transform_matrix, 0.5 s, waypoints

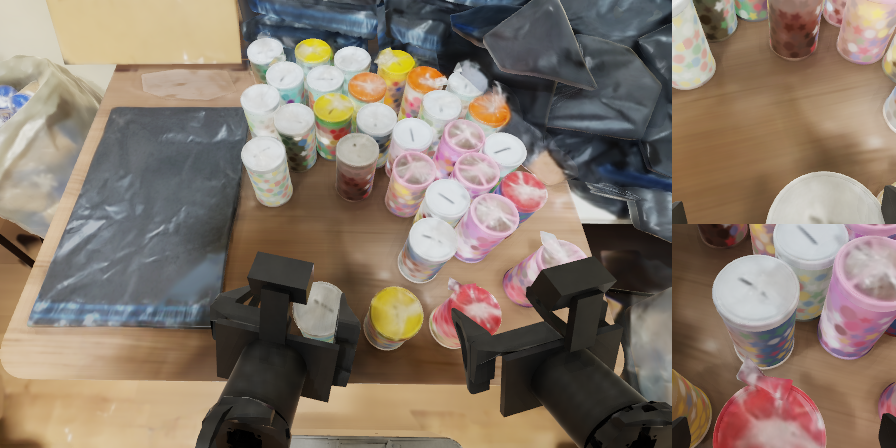R 359 -97 131, 74 20 -64, 27 -96 1, 84. L 368 111 131, 79 -15 -59, -19 -98 -1, 85. Camera 273 74 502, 44 0 -90, 2 -100 1
right matrix: 0.615 0.266 0.743 0.359 0.181 -0.964 0.196 -0.097 0.768 0.014 -0.640 0.131; gripper: 0.084
left matrix: 0.575 -0.193 0.795 0.368 -0.120 -0.981 -0.151 0.111 0.809 -0.009 -0.588 0.131; gripper: 0.085

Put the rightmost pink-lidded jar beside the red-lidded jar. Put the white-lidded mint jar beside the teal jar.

right matrix: 0.568 0.011 0.823 0.368 0.006 -1.000 0.009 -0.199 0.823 0.000 -0.568 0.136; gripper: 0.086
left matrix: 0.576 -0.004 0.817 0.523 -0.005 -1.000 -0.002 0.182 0.817 -0.003 -0.576 0.130; gripper: 0.086
